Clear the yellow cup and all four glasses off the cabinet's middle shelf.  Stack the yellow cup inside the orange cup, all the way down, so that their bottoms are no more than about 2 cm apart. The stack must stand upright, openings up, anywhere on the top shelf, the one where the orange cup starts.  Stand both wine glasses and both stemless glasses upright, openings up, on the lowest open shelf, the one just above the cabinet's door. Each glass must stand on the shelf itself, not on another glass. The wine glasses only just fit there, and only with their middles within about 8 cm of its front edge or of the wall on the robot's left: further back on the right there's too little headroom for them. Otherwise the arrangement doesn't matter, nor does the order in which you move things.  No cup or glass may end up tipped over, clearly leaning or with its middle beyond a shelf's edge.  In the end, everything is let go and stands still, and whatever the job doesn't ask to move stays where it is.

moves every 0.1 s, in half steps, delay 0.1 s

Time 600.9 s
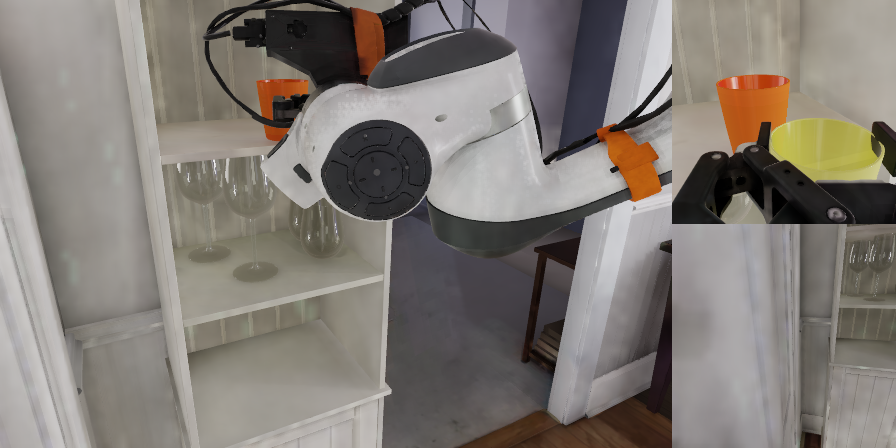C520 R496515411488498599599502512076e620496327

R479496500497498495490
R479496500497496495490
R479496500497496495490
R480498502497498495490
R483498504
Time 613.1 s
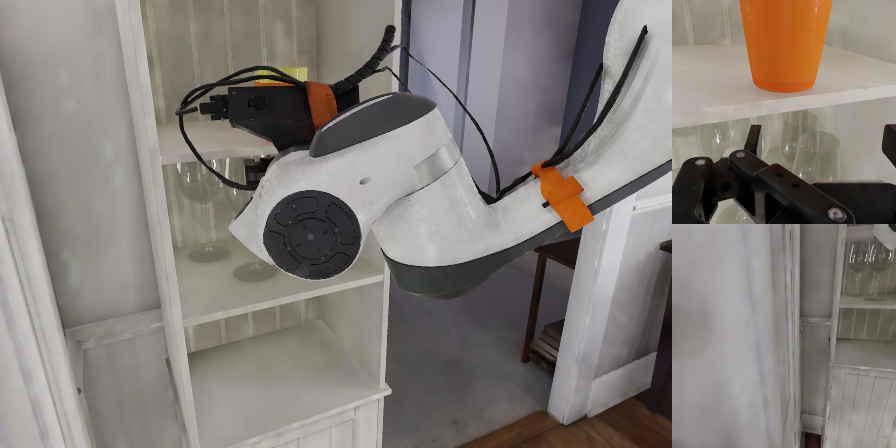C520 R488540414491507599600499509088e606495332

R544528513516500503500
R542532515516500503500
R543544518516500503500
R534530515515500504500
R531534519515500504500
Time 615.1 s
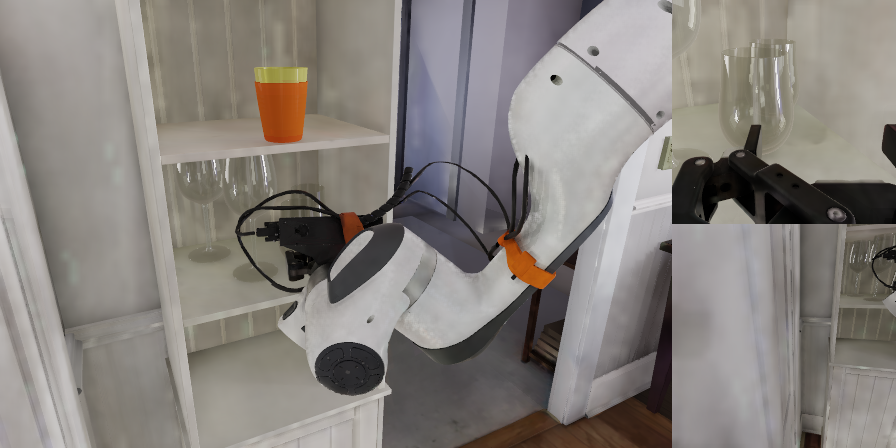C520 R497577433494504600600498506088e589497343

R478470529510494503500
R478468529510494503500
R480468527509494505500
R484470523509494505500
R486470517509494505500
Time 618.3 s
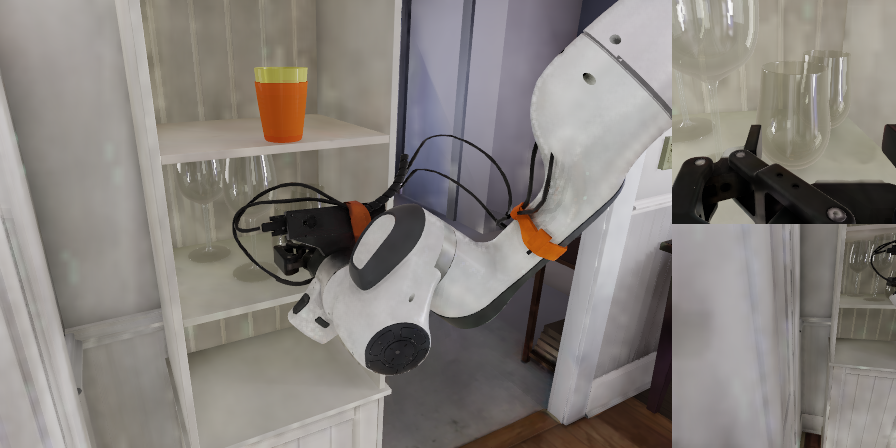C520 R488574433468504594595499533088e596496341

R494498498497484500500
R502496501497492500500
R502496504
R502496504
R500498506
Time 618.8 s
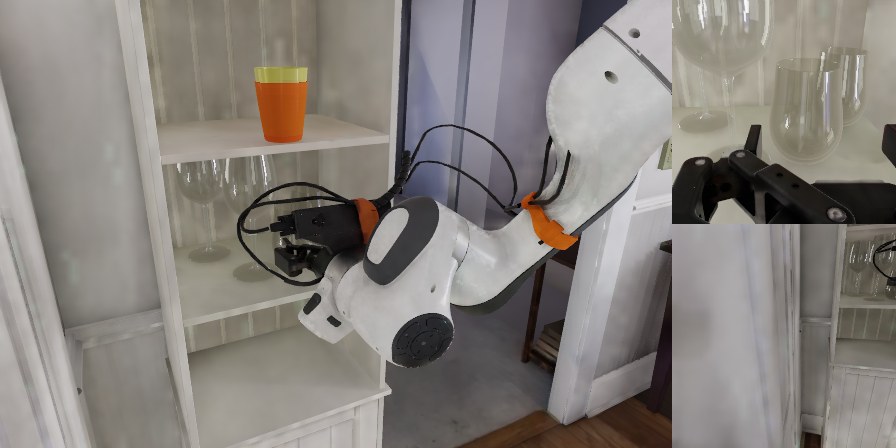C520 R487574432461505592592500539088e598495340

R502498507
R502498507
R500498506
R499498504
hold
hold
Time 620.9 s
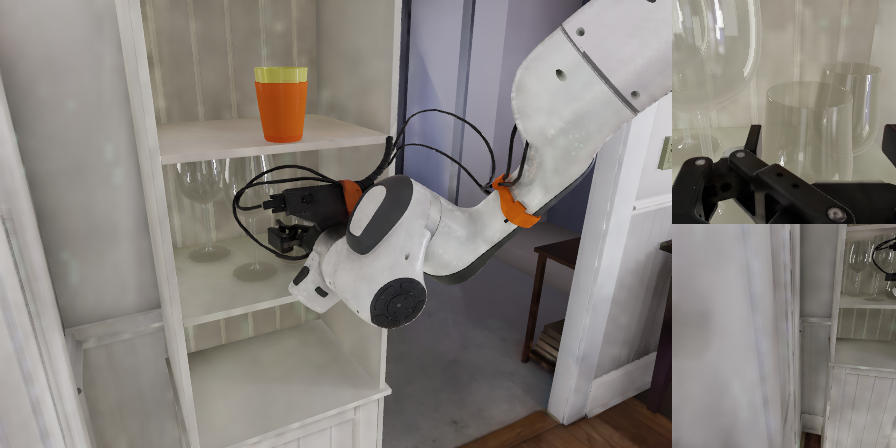C520 R482571449461505592592500539088e591497347

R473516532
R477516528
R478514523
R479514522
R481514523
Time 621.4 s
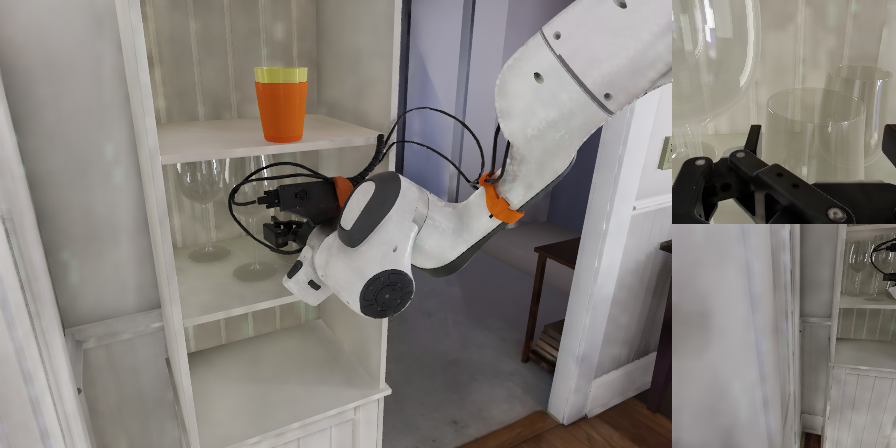C520 R480571453461505592592500539088e588498350

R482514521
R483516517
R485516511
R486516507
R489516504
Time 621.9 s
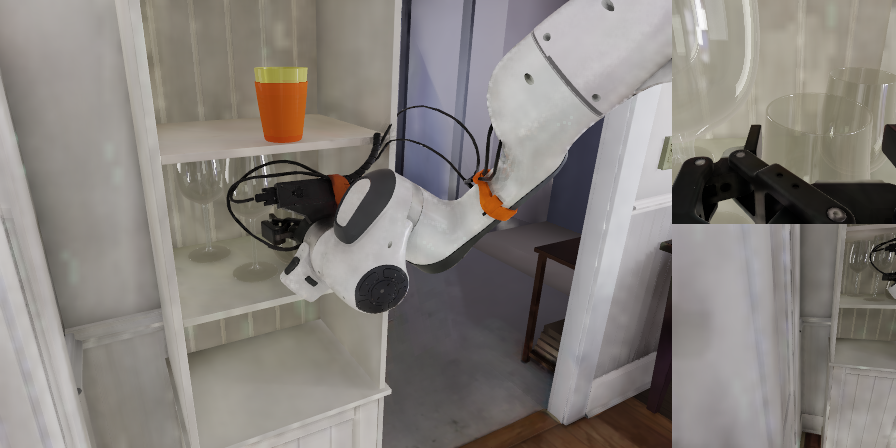C520 R479572455461505592592500539088e587499351

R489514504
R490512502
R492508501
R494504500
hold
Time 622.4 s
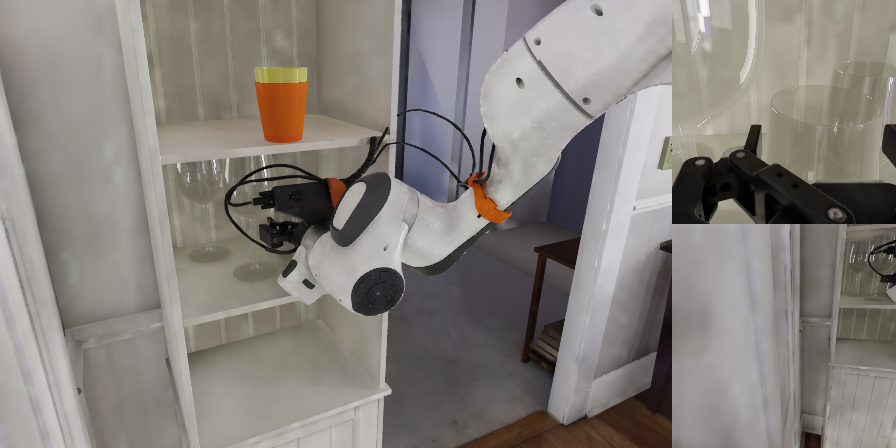C520 R477574456461506592592500539088e585499352

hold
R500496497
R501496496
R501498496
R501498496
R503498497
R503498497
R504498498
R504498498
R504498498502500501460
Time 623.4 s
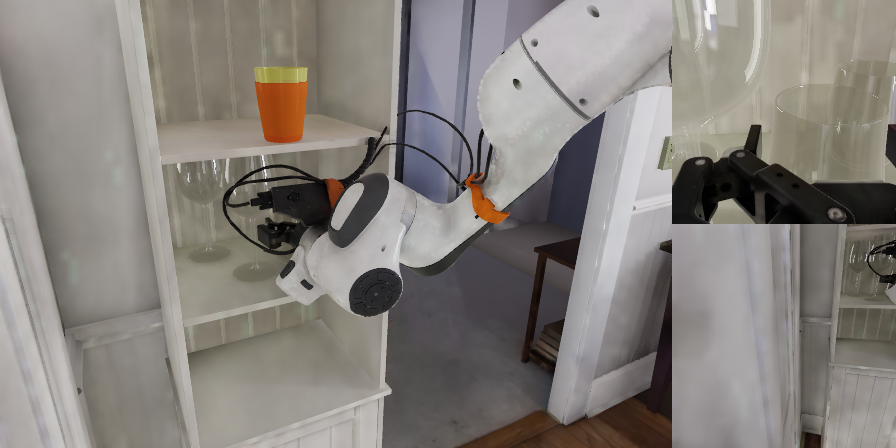C520 R477574456461506592592500539088e585500352

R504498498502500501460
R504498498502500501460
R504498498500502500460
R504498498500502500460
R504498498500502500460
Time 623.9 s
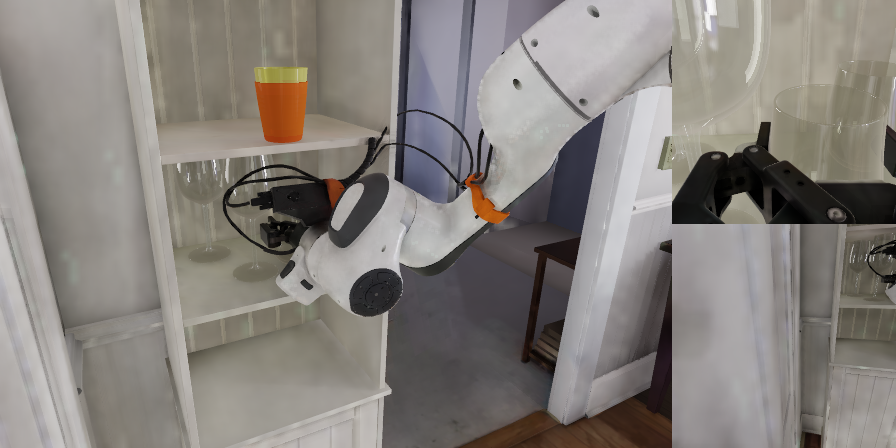C520 R477574456461506592592500539076e585500352

R504498498
R503498500
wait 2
R508488494
R512476486
R531474463500500500490
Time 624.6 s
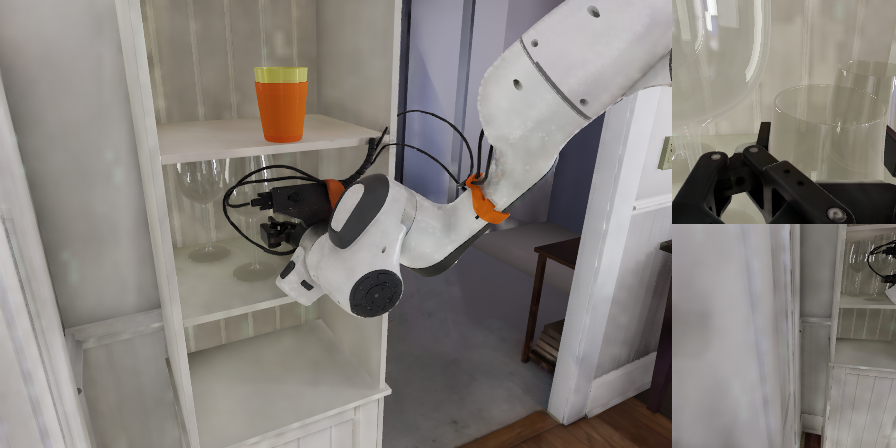C520 R477573455461505592592500539076e586499351

R546470442
R546476445
R557478438501498498490
R564482433
R570484429
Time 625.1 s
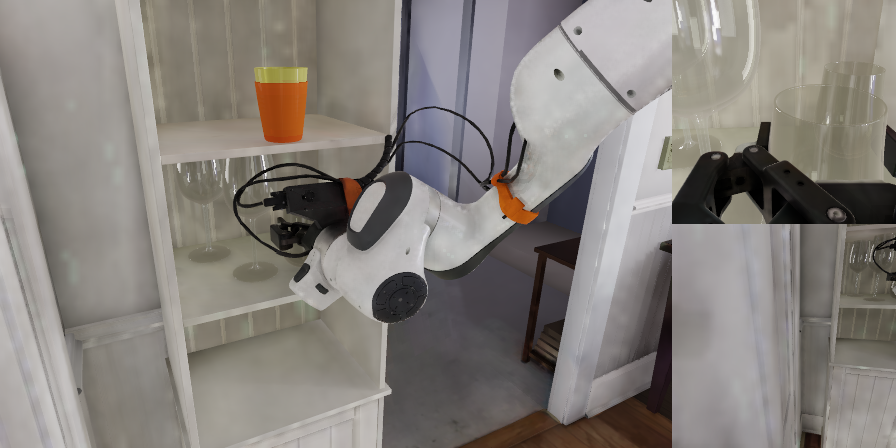C520 R484571446460506591591500540076e594497345

R573484423
R575482420502498501490
R574482421
R574484421
R574486421503498503490
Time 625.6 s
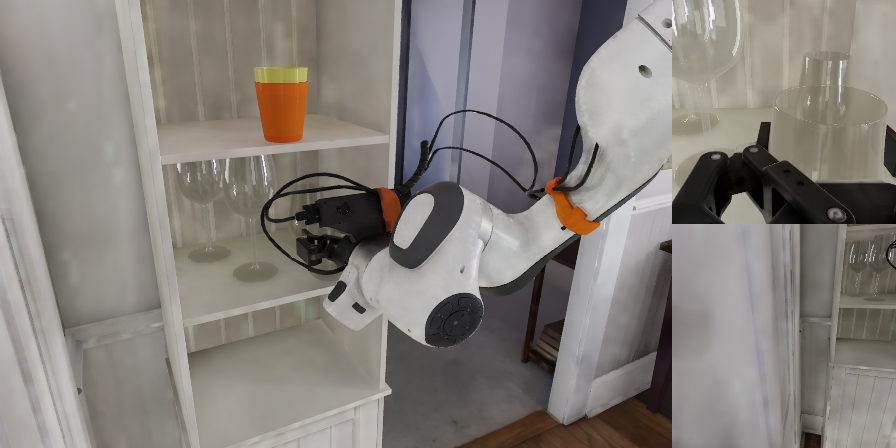C520 R496572433458507591591500542076e607495336

R570488423
R559510430
R551530436503498503490
R538542446
R521558460
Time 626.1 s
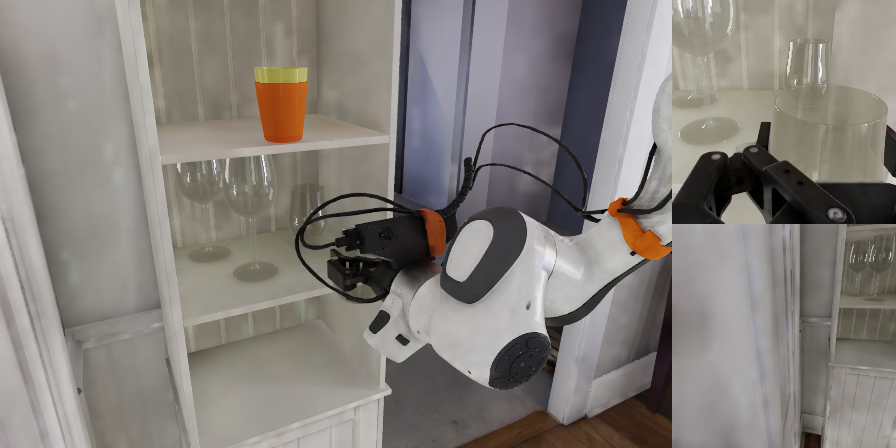C520 R507577420457506590590499543076e616496329

R508568472
R495578481
R485564490
R475572495
R469580497
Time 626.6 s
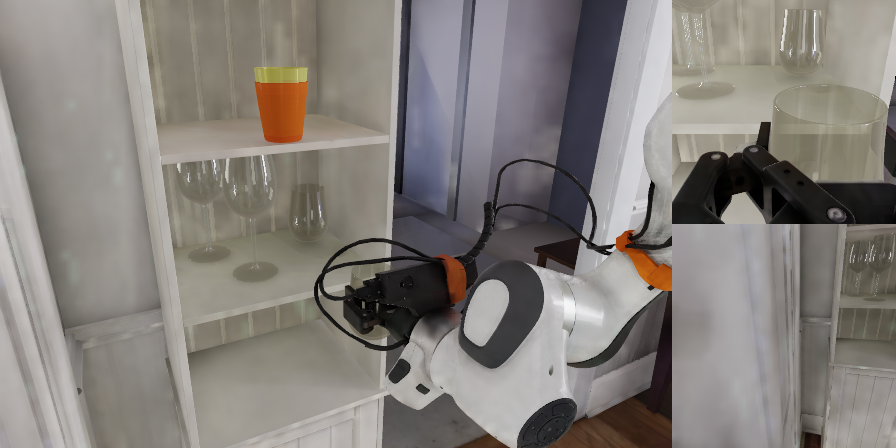C520 R511589416457505590590499543076e611495331

R466592497
R464576499
R462582499
R456586500
R454596498
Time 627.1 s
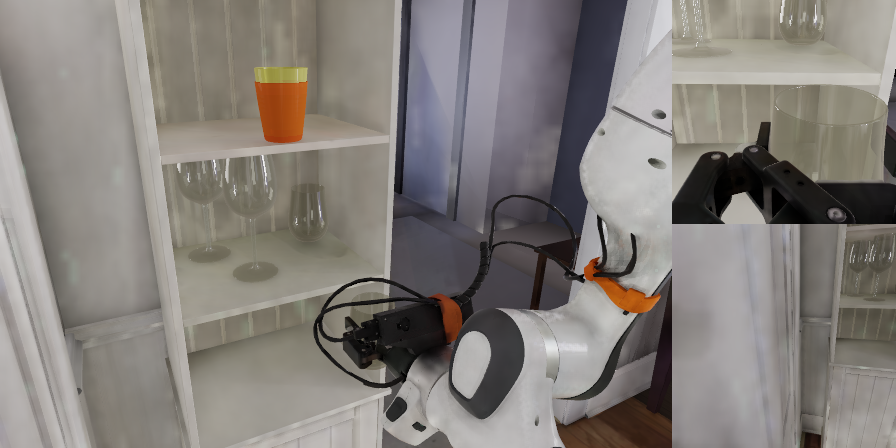C520 R511604415458504591591499542076e594497340

R456582500
R455588504
R452594507
R450602510
R454584508
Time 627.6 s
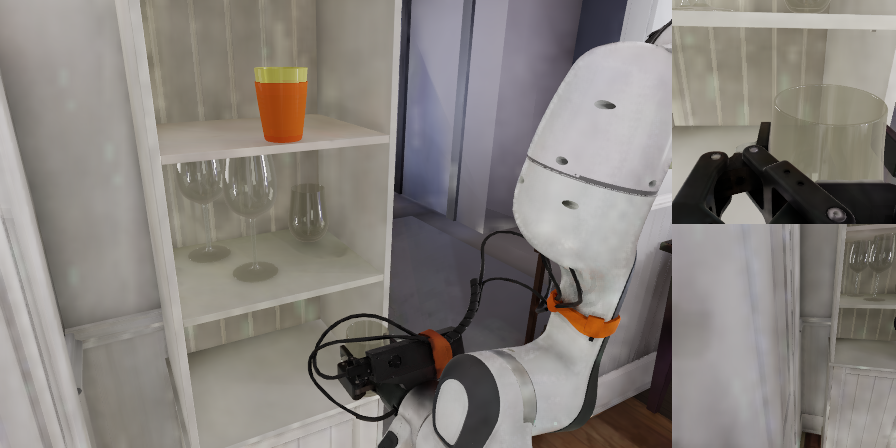C520 R509616415458504591591499542076e579501347

R448584524496496502490
R443582541
R441576552
R440564572
R438552586
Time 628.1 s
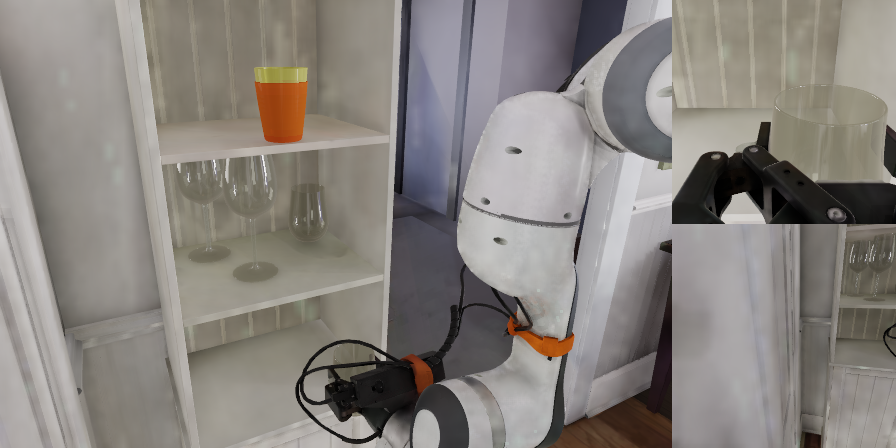C520 R502629420457505590590499543076e566509356

R440540593
R441532599
R439532600
R440530596
R439530598
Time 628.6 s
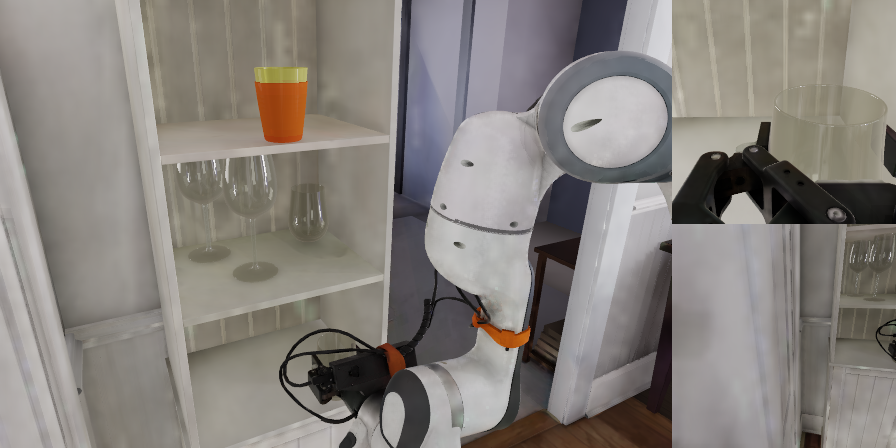C520 R495630434457503590590501543076e561515363

R438530599495498496490
R440530596497498495490
R452528572498498493490
R457528563498498493490
R461530556496498492490
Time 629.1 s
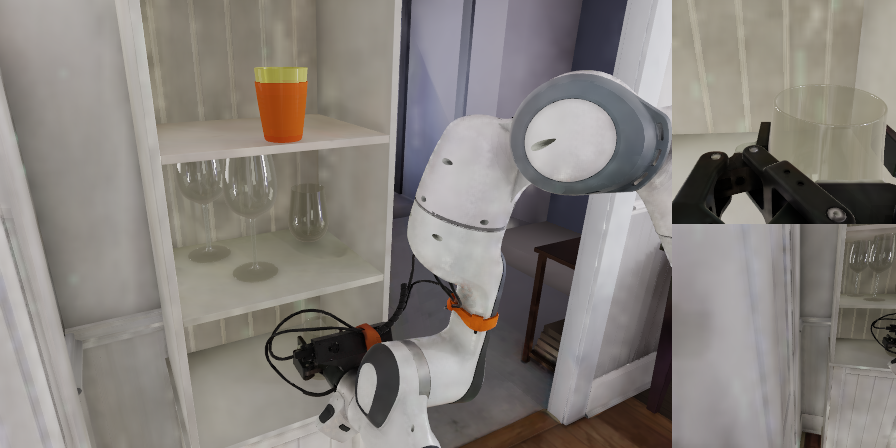C520 R488631448458503591591502542076e559519368

R462528554495496493490
R465526551497496495490
R470524548498496493490
R472526542498498493490
R476526535498498493490
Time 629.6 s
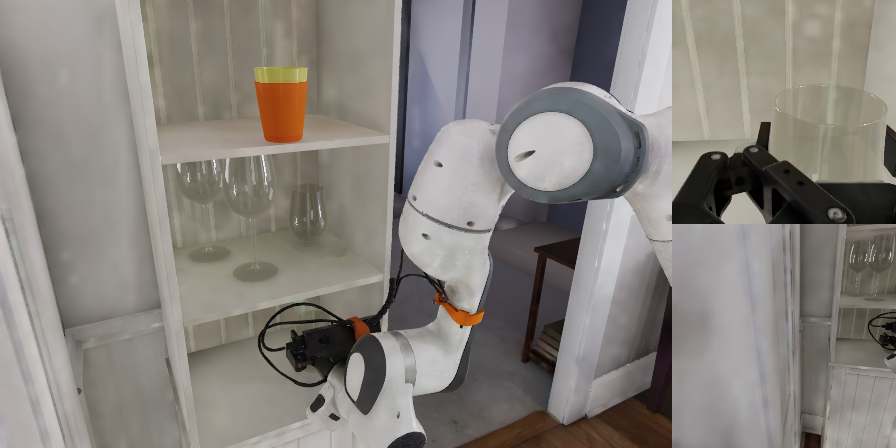C520 R485632454458503591591502542076e558521371

R477528530498498493490
R478532529498496493490
R480534530496496492490
R483534527495496493490e484524510
R485528524497496495490e485520508
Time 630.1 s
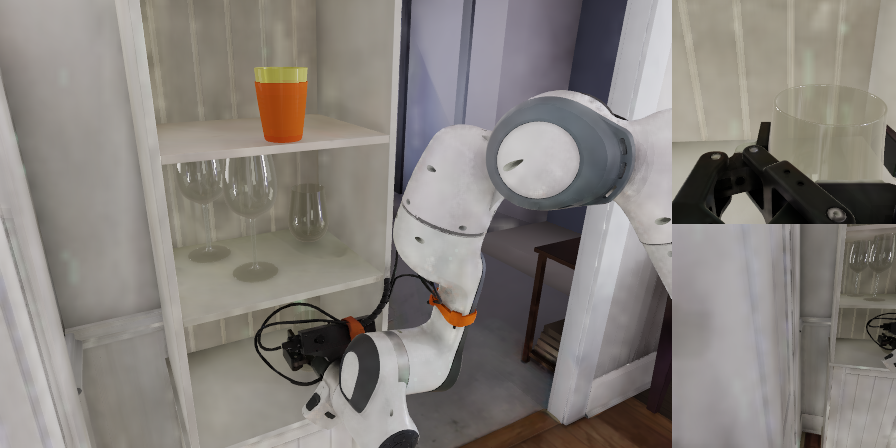C520 R483634456458504591591502542076e557523372

R486522520497496495490
R483520514498496496490
R483520511497496495490
R483520511498496496490
R487516510
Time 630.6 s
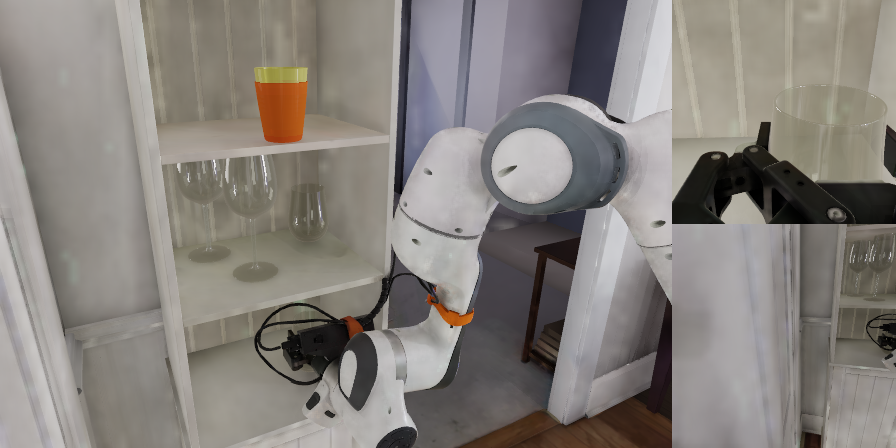C520 R483636458457505590590501543076e556525372

R491512508
R495508503
R497504500
R500504497
R503504497
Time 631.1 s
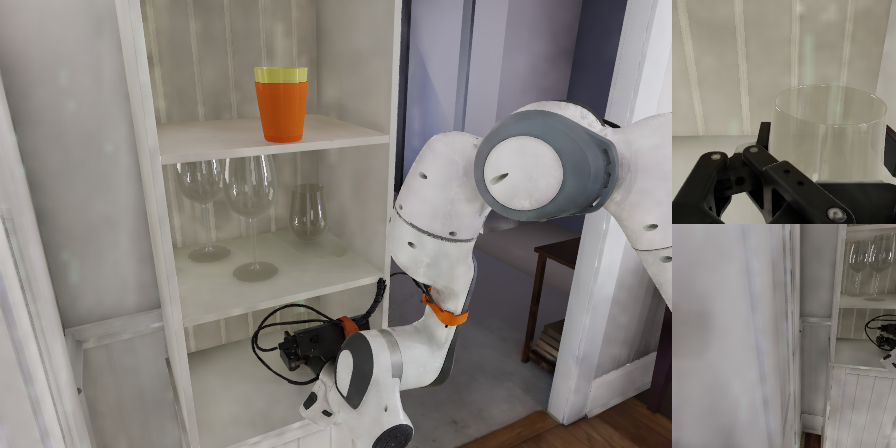C520 R481636459457505590590500544076e555526373

R503504497
R503504497
R503504497
R503504497
R503504497
R503504497
R503504497
R503502497497500500514
R503502497497500500513
R503500497497500500513
R503494500500500500506
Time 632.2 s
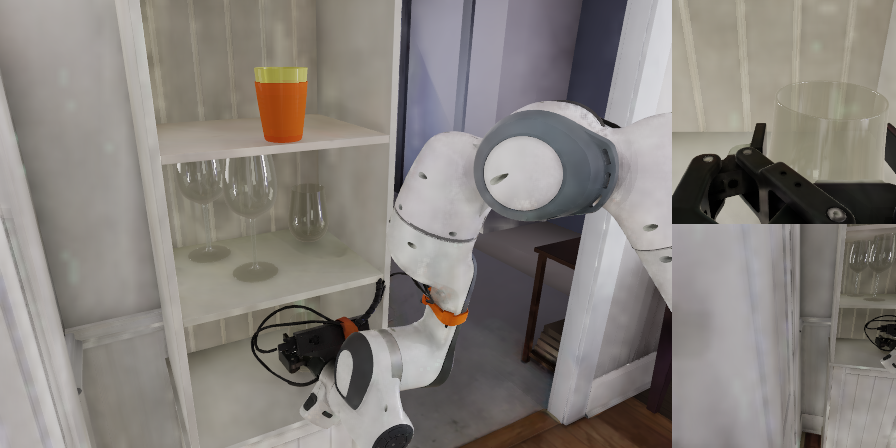C520 R481638459456507590590500544089e555526373

R508480491
R511470481
R524462455
R535450433
R541444430505502504500
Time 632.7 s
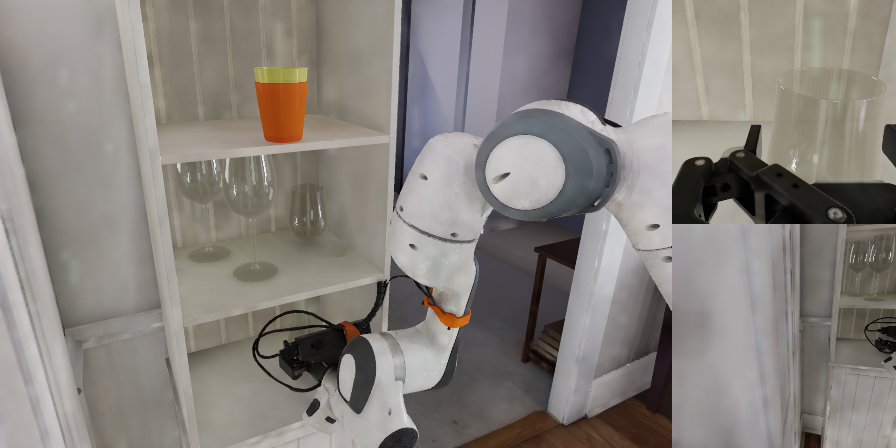C520 R482639454455509589589499545089e555524371

R541442420503504505500
R541446414505506507500
R540448406505506507500
R531452401505504507500
R523452401505504507500
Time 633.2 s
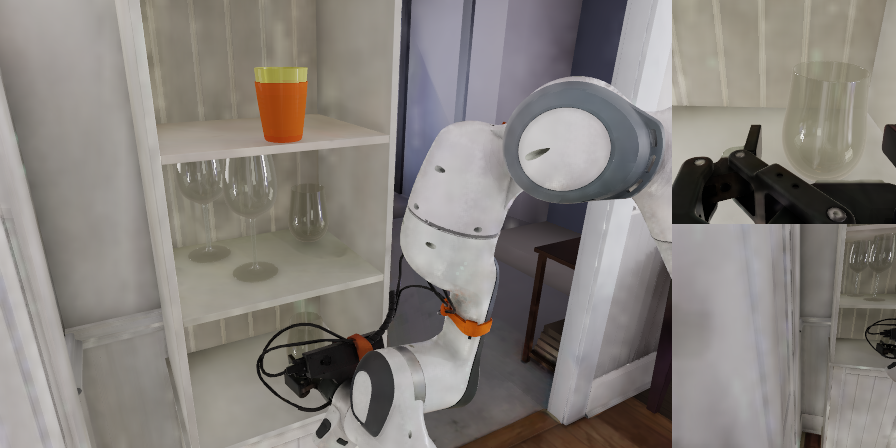C520 R486636436454510588589499546089e558518364

R516452404506504508500
R514452431508504506500
R507430423508504506495
R504410412506502505495
R497368417506502505488
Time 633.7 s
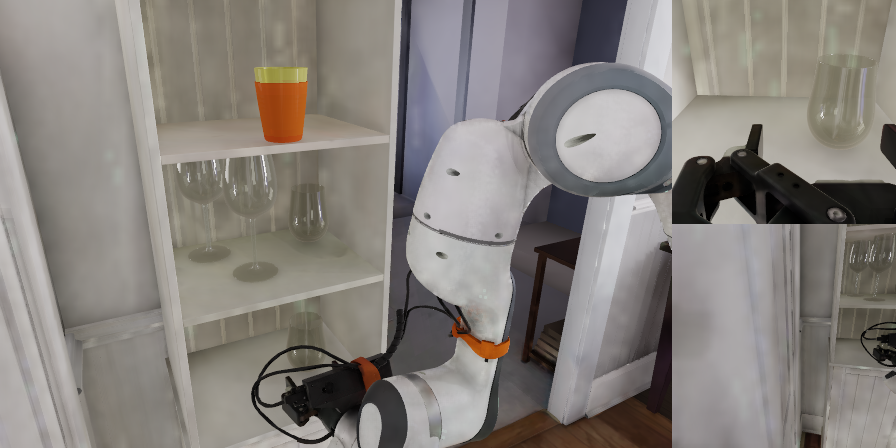C520 R485634421453510588588500547083e560514357

R495334425507502504492
R503356456506504505485
R508348478505504504491
R508342491503504503493
R504328495503504503491
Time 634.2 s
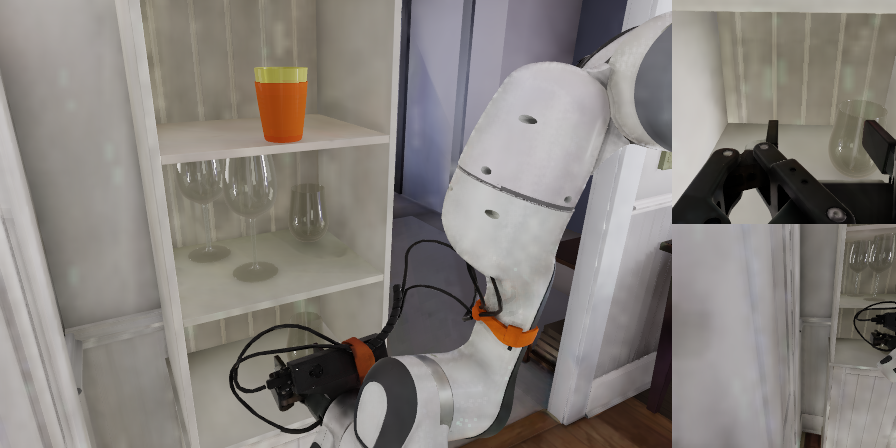C520 R481612411451507587587499549066e573504348

R501312493503504503491
R509354495502504504485
R505358507500504503491
R496360520502504501494
R489384538
